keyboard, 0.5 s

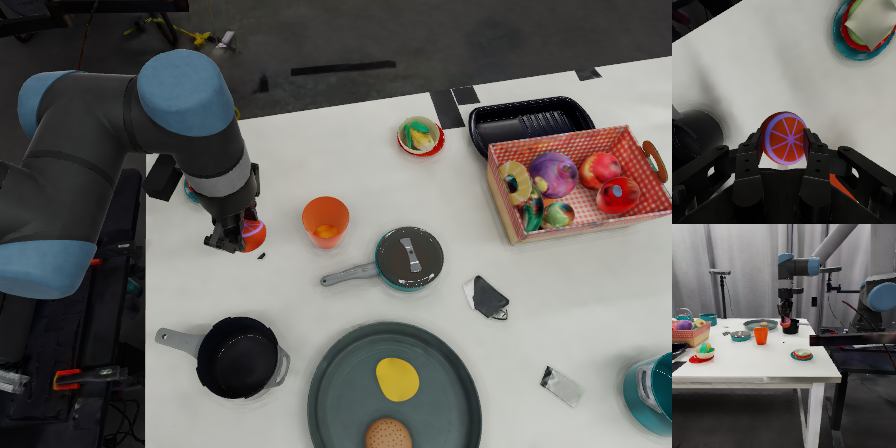R -139 578 286, -1 100 0, 27 0 96, 40. Camera 708, 0 89 45, 100 0 0

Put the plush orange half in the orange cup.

> f1 x40
